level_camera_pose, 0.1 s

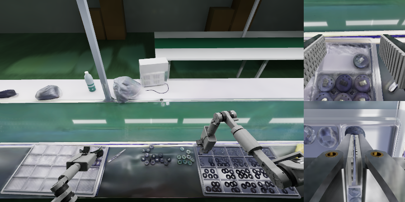R 306 841 449, 0 100 1, 2 -1 100, 2. L -335 777 434, 2 61 79, 100 0 -3, 59. Base. Camera 875, 0 68 74, 100 0 0
R577710362500600501502499600002 L416694358502561579600500497059 B500500500

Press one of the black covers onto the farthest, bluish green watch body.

R576711363500600501502499600005 L416694358502561579600500497062
